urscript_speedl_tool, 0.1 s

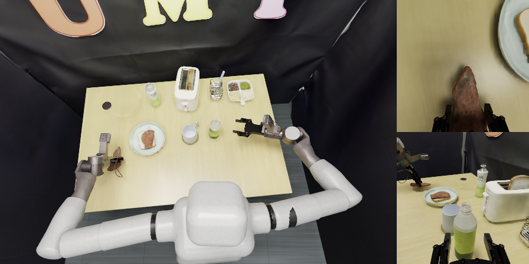R 184 1017 414, -94 20 26, 27 0 96, 53. L -472 1185 291, 1 93 36, 100 0 -3, 51. Camera 1234, -1 94 35, 100 1 0

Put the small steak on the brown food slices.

speedl(in_tool([0.000, 0.000, 0.000, 0.00, 0.00, 0.00]), a=5) # right
rq_move(57) # right
speedl(in_tool([0.009, 0.004, -0.030, 0.00, 0.00, 0.00]), a=5) # left
rq_move(217) # left
